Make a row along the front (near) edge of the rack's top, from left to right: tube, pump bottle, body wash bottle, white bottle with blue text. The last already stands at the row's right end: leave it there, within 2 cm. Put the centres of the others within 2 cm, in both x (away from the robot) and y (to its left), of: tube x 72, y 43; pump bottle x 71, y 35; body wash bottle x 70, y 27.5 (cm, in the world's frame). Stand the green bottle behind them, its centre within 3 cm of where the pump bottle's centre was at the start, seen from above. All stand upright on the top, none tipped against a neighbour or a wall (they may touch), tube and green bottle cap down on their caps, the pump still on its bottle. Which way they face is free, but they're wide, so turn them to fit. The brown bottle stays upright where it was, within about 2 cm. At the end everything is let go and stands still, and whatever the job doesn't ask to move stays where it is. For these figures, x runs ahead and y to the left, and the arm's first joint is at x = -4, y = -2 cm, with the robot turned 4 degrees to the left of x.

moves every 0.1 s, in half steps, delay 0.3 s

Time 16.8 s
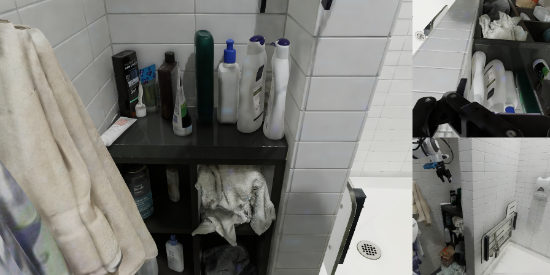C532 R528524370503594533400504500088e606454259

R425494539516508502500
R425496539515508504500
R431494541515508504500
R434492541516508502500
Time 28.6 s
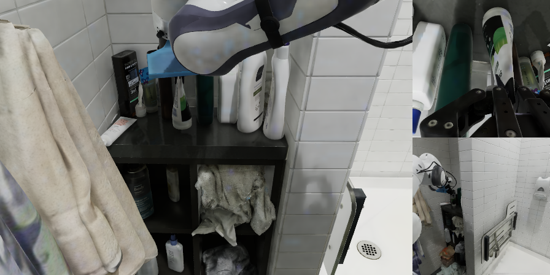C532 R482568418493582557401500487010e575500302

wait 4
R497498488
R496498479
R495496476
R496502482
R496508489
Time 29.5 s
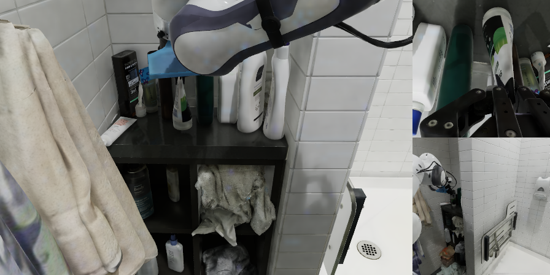C532 R482568417493582556401500487010e575499301

R496514495
R494518498
R493516502
R494514505505504504490
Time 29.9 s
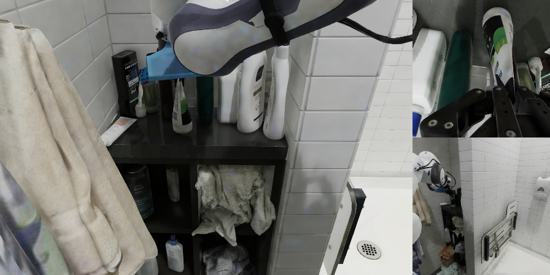C532 R482568414493583555401501486010e575497301

R494508508505504504490
R493504510505502504490
R492502511508502503490
R492502511508502503490
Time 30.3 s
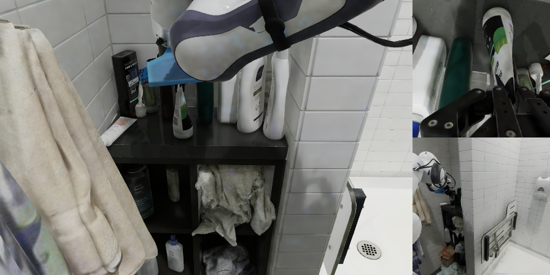C532 R482571413494584554401501486010e576497301

R492502511508502503490
R492502511508502503490
R494502511506502502490
R494502508
R494502505
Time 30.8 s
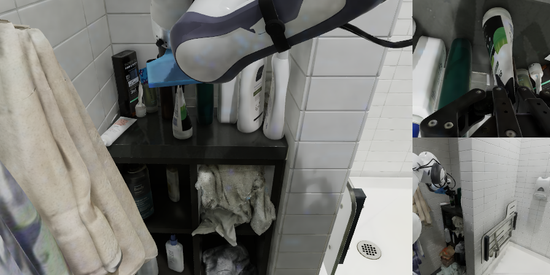C532 R482571413493583555401501487010e575497301

R495502504
R496502505
R498502503
R499500504
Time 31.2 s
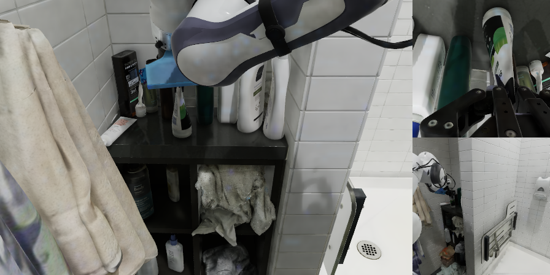C532 R482571414493582556401500487010e575497300

R498498503
R498498503
hold
hold
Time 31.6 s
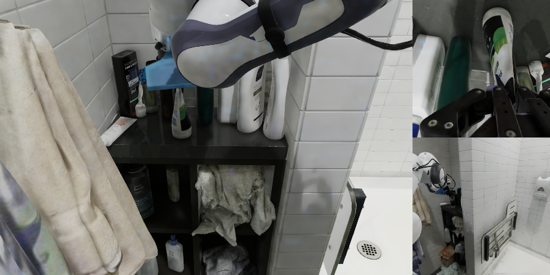C532 R482571414493582557401500487010e575498300

hold
hold
hold
hold
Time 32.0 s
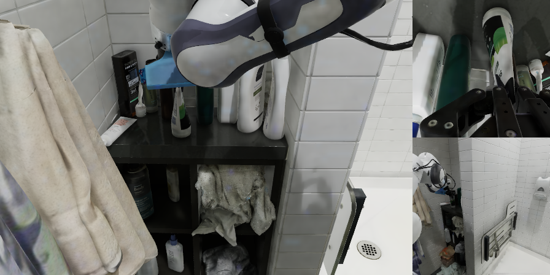C532 R481571414493582557401500487010e575498300

hold
R501500498500500500540
R501500498500500500540
R501500498500500500540
R501500498498500499534
R501502498498500499526
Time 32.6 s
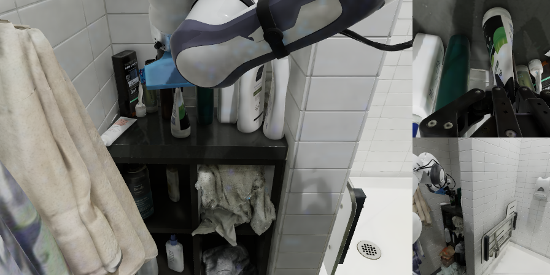C532 R481571414493582557401500487016e575498300

R502504497498500499517
R502504497498500499508
R502504497
R502504497
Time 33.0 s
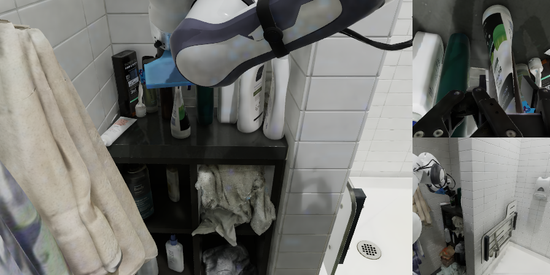C532 R481571414493582557401500487051e575498300

R502504497
R502504497
R502504497
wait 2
R501484488
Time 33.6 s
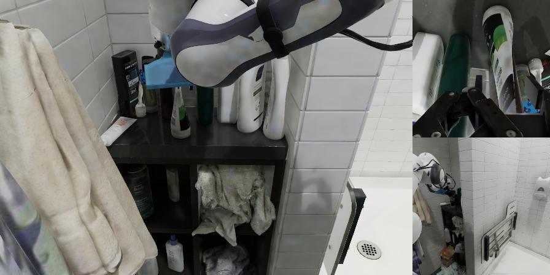C532 R481571414493582557401500488056e575498300

R502470477
R508446463
R515426451
R536402462498506499500
R555390477497510498500
R578390506496516499500
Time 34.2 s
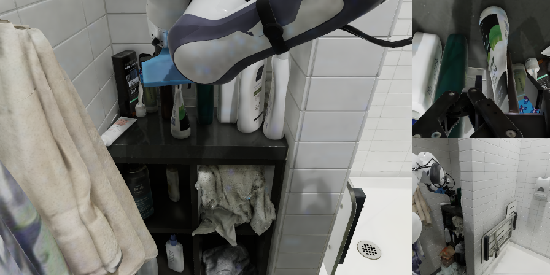C532 R480568413492582557401500487056e575496300

R592398527494518501500
R594422541494518501479
R589440548494516501479
R576456545494514501482
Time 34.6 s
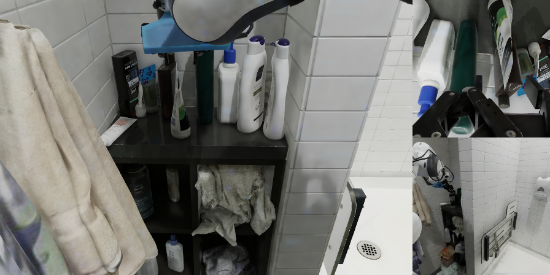C532 R486553412496582557400501492056e578488296

R566468545496512502492
R556474542496510502500
R548478539496510502500
R541482536498508503500
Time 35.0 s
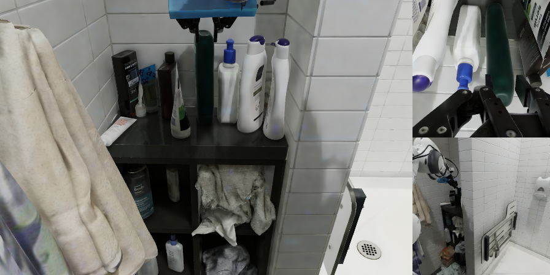C532 R499544419501583556400501501034e582485297

R530486533499506502500
R519494524
R513496522499504502500
R512498521
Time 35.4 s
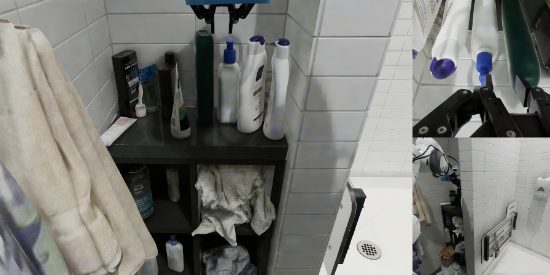C532 R507541423504584555400501505034e584485298

R513496522
R515496524499504504500
R516496525
R516496525
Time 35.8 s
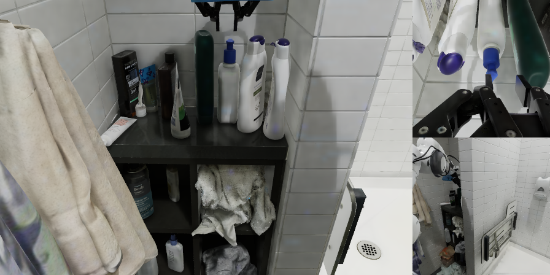C532 R509540425505584554400502507034e585486299

R513496520
R508496516
R503496512
R502498511
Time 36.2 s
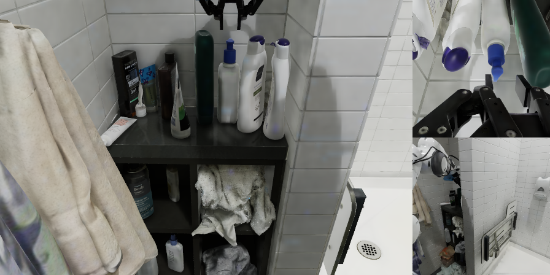C532 R511540427505584554400501508034e585486300

R502498511
R502498511
R503498510
R501498506
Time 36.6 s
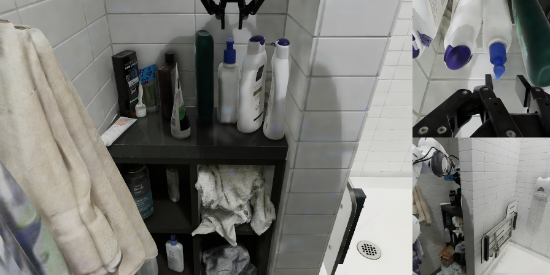C532 R512540428505584554400501509034e585487300

hold
hold
hold
hold
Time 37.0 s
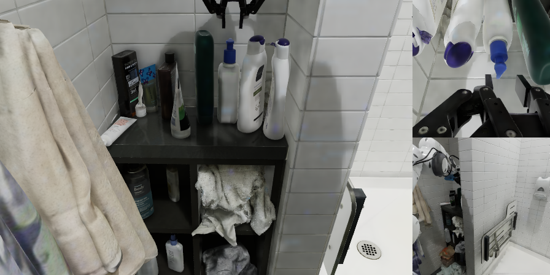C532 R512540429505584554400500509034e585488300

R499518512
R499536522
R499550532
R497556538
R494550538
R491542536
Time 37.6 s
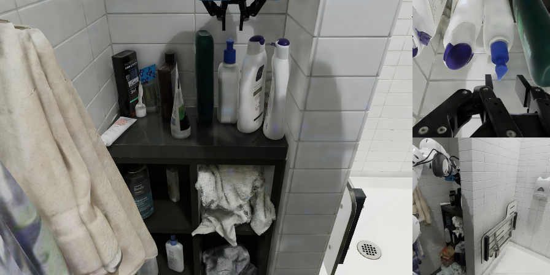C532 R512542430505585553400500509034e585489301

R488528529
R489516524
R490506517
R490500513
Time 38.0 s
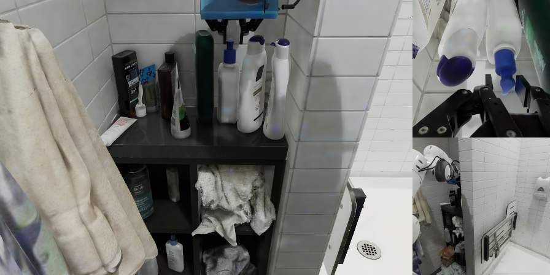C532 R513550434506585552400501509034e583495305

R493498510
R494496508
R495498506503500500466
R495498506503500500466
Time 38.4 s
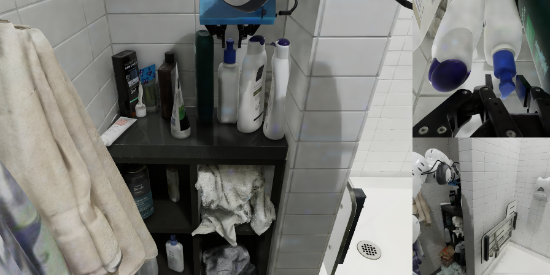C532 R513552436505585553400501509034e582498306

R496500505503500500469
R498500503502500501478
R500500503502500501486
R500500503500500500486
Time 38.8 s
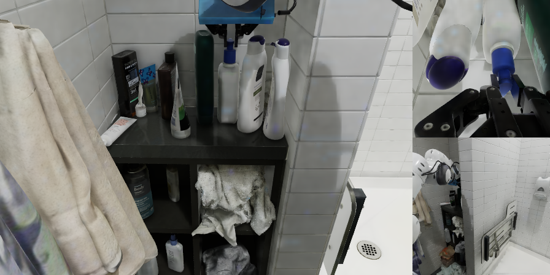C532 R512552436505584553400500509018e582499306

R500500503500500500486
hold
hold
hold
hold
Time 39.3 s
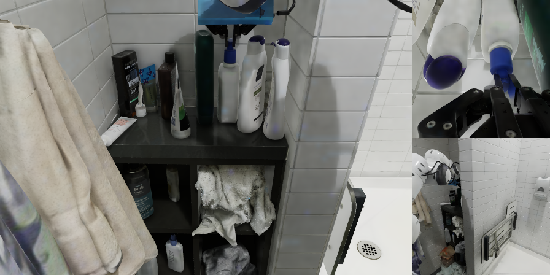C532 R512552437505584554400500509014e582500306

R501490496
R500480493
R501468488
R502458484
R502458484
R503460482
R505464484
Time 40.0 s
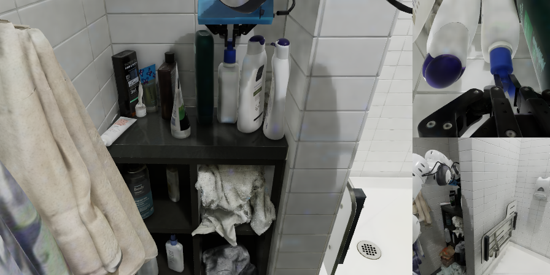C532 R512552437505584554400500509014e581500306

R505468484
R508470483
R508470483
R506474485
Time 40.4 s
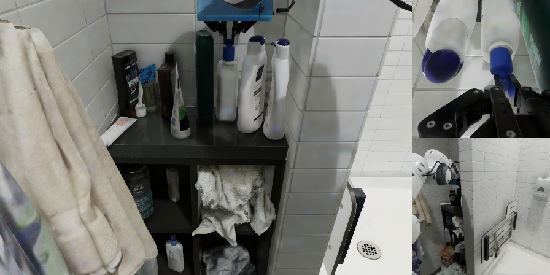C532 R511550437504584554400500509014e581499306

R505482486
R504494488
R503504492
R501508496
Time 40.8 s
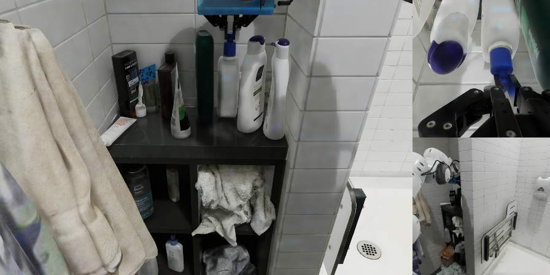C532 R512547436505584554400500509014e582498305

R500508500
R500504503
R499498504
R501496506
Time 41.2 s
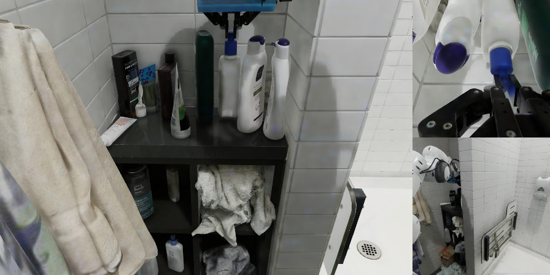C532 R512547434506584553400501509014e582496304

R499496504
R499498504
R498498503
R495500504
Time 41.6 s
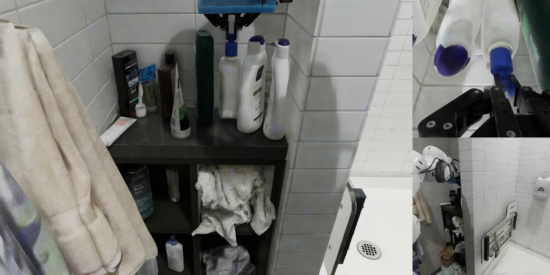C532 R512547434506585553400501509014e582496304

R495500504
R496500502
R498500503
hold
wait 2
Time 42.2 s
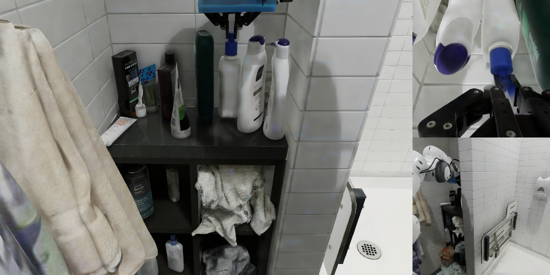C532 R512546435505584553400501509014e582496304

R499500484502508501490
R498500466502516501490
R497498445500524500490
R497492428501528496490
R502488418500534493490
R505488414502538491490
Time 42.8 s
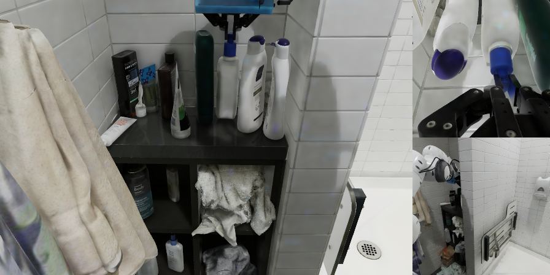C532 R511547433505585553401498513014e582495304

R503488417502542491490
R501490426502540491490
R504492445502532491490
R499498464502526491490
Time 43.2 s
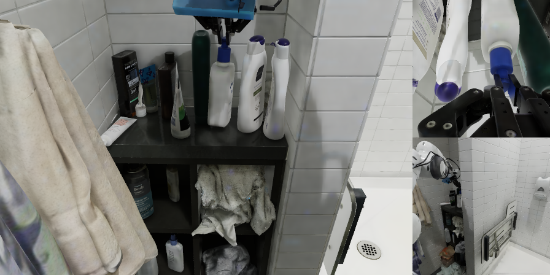C532 R507547423512585551404497528014e580491299

R498500479503522490490
R494502488503520492490
R490502497503516492490
R492510504505510494490
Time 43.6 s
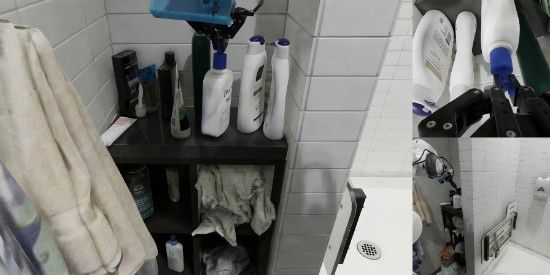C532 R505547413520586547409498542014e576490296

R497514508505506494490
R501516508503506492490
R501514508503504492490
R501512508505502494490
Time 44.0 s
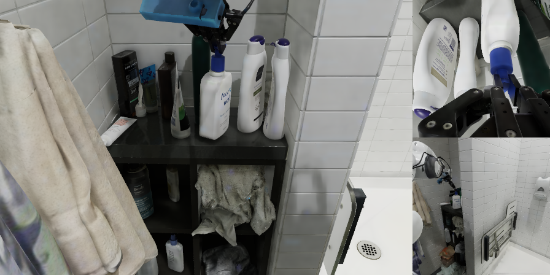C532 R504548411524586546412498548014e574492295

R501510506505502494490
R501506506505502494490
R501502506505502494490
R501500506505502494490
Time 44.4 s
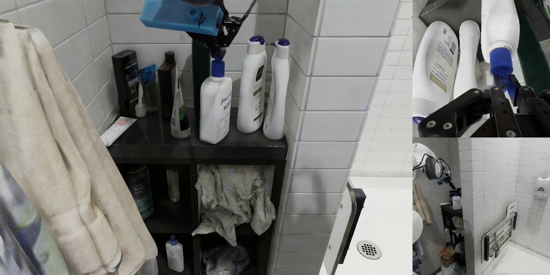C532 R504551412524586545413499549014e573493296

R501500506505500494490
R501500506505500494490
R501500506505500494490
R499500504504500495490
R498500503
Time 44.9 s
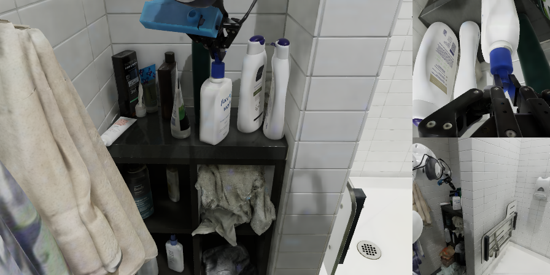C532 R504552412525586546413499549014e573494296

hold
hold
hold
hold
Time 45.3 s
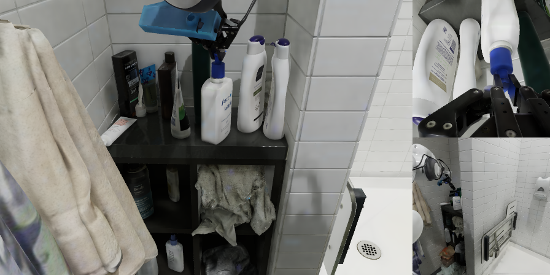C532 R504552412526584547413500549014e572494296

hold
hold
hold
hold
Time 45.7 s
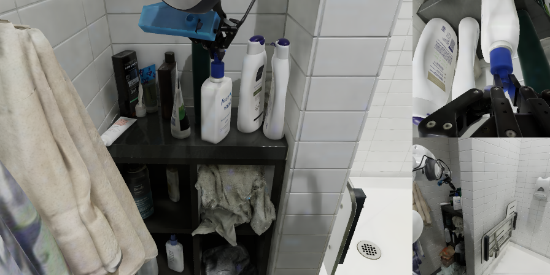C532 R504552413527584547413500549014e572495296

hold
hold
R500500497500500500528
R501500498500500500528
R501500498500500500527
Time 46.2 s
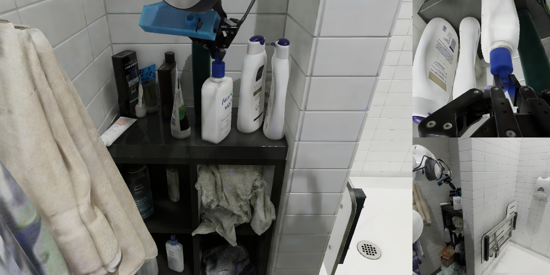C532 R504552413527584547413500550014e572495296

R502504497498500499518
R504510495498500499509
R501510496
R501510496
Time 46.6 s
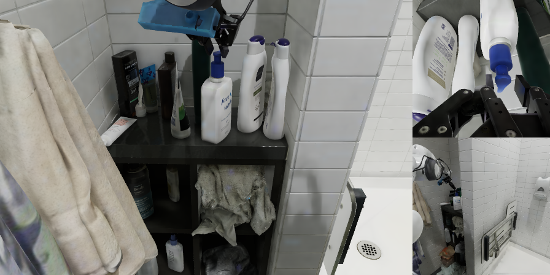C532 R504550413527584548413499550037e572495296

R501510496
R502508497
R501504498
hold
hold
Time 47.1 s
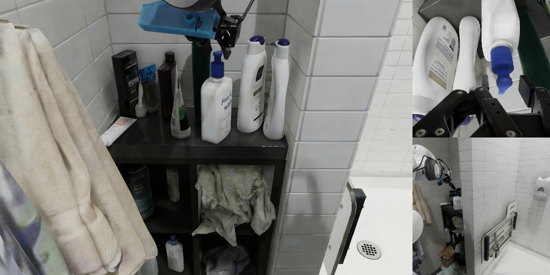C532 R504551412527584547413500550042e571495296

R494482488
R486466475
R487444458501502498500
R493426442502506497500
R530442457510512493513
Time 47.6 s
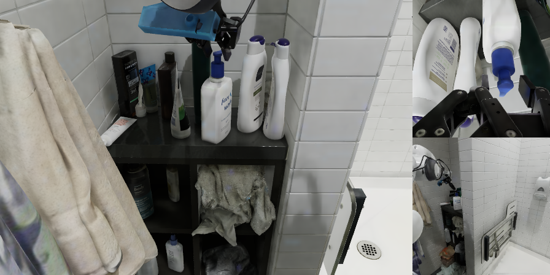C532 R504551412527584547413500549042e571495295

R563464480517518488513
R584488498519520484510
R584510511520522483500
R568518516522520484500
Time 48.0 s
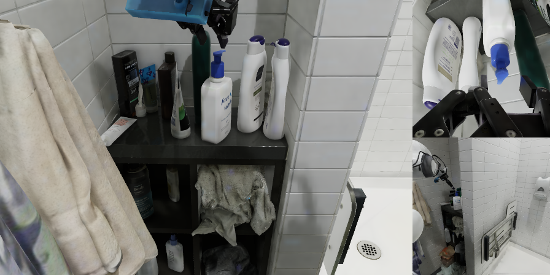C532 R503543407529582549414500551049e571491292

R549520515521518486500
R533514513518514489500
R519512512514512491500
R510512513513510492500
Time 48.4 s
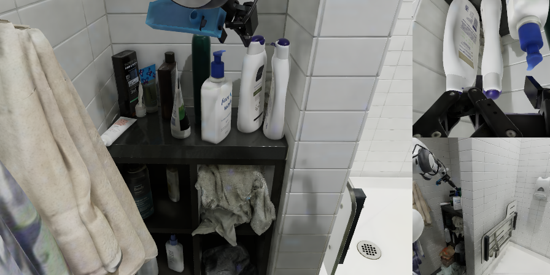C532 R514544409542574553420502560055e573486290

R505514514512510491500
R501516516512508491500
R498514519510508493500
R497512520512508494500
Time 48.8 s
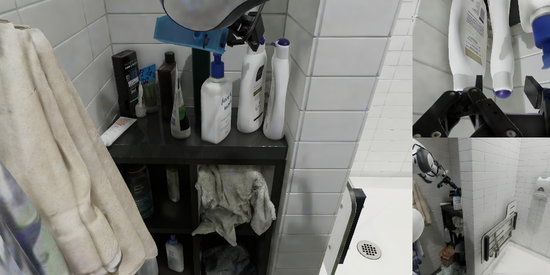C532 R518546410548568556424501564055e572487289

R494508518511508496500
R492504514507506498500
R489500512506504499500
R490496510
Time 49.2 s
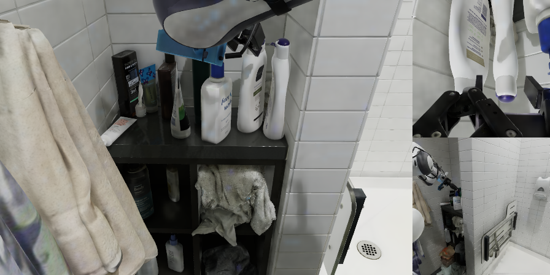C532 R519549411552564557426501567055e570490290

R491496508
R491496508
R492498507
R494500505
